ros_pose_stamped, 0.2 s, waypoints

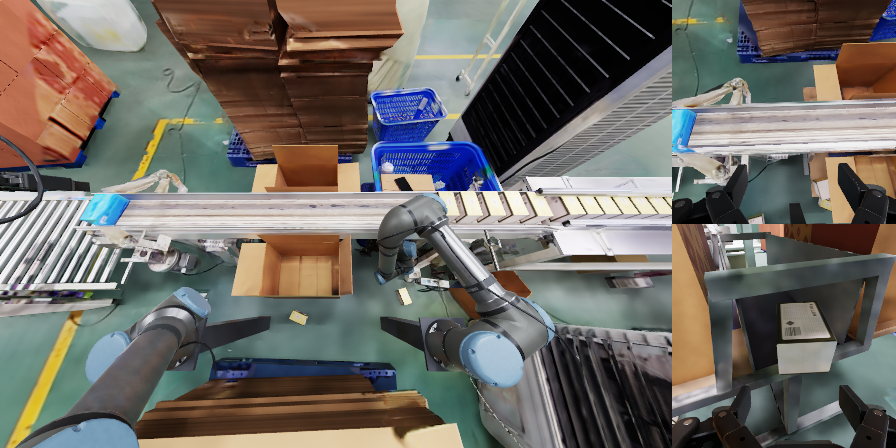R 464 -212 -285, 30 80 -52, 93 -36 0, 88. L 374 531 416, 47 -1 -88, -2 -100 0, 88. Camera 118 -94 779, 40 1 -92, 0 -100 -1
right_pose: {position: {x: 0.4636, y: -0.2125, z: -0.2848}, orientation: {x: -0.717, y: -0.493, z: -0.404, w: 0.281}}
right_gripper: {position: 0.0876}
left_pose: {position: {x: 0.3745, y: 0.5309, z: 0.4163}, orientation: {x: 0.970, y: -0.009, z: 0.245, w: 0.003}}
left_gripper: {position: 0.0876}

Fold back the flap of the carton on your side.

right_pose: {position: {x: 0.4636, y: -0.2126, z: -0.2849}, orientation: {x: -0.717, y: -0.494, z: -0.404, w: 0.281}}
left_pose: {position: {x: 0.3806, y: 0.5347, z: 0.3946}, orientation: {x: 0.972, y: -0.030, z: 0.232, w: 0.009}}
